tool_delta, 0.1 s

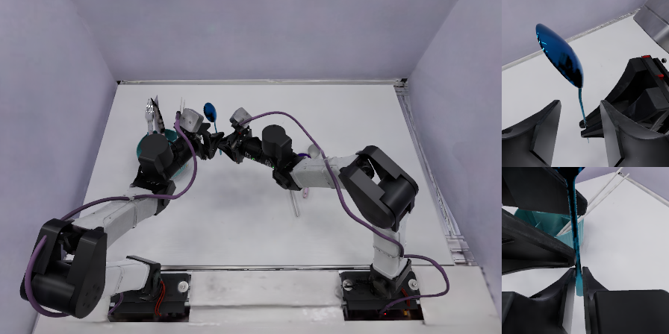R -88 702 480, -89 8 46, 46 1 89, 7. L -99 637 479, 60 1 80, 80 -1 -60, 46. Camera 857, 0 87 50, 100 0 0

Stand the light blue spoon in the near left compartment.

R500500500500500500493 L500500500500500500496
